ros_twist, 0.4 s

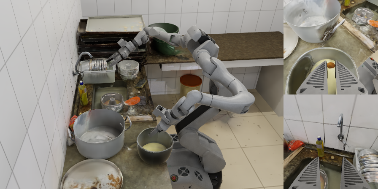R 592 -313 272, 82 23 -53, 27 -96 0, 70. L 343 387 151, 46 -32 -83, -57 -82 0, 25. Camera 517 1574 1254, -8 -82 -56, -100 10 0

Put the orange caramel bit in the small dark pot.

right_twist: {linear: {x: 0.000, y: 0.000, z: 0.000}, angular: {x: 0.00, y: 0.00, z: 0.00}}
right_gripper: {position: 0.070}
left_twist: {linear: {x: 0.001, y: -0.005, z: -0.127}, angular: {x: 0.03, y: 0.03, z: 0.01}}
left_gripper: {position: 0.023}
